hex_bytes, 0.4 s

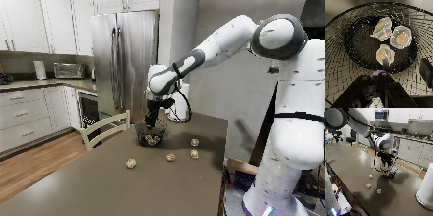R -39 371 710, -5 100 -1, -33 -2 -94, 44. Camera 483, 2 33 94, 100 -7 0

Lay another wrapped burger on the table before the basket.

78A7CA8EF817820844806
